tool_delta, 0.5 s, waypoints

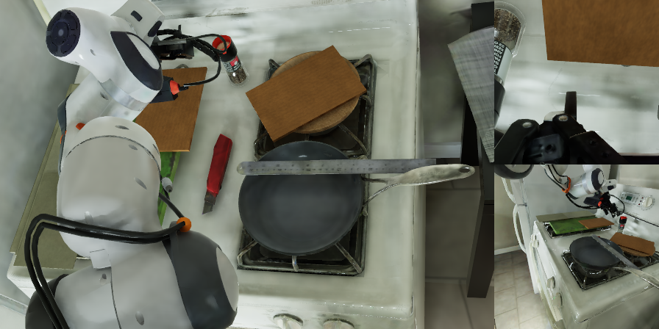R -386 800 742, 12 84 53, -99 5 13, 64. Camera 901, -24 84 49, 96 28 0

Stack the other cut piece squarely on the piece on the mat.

R496509507496501503499
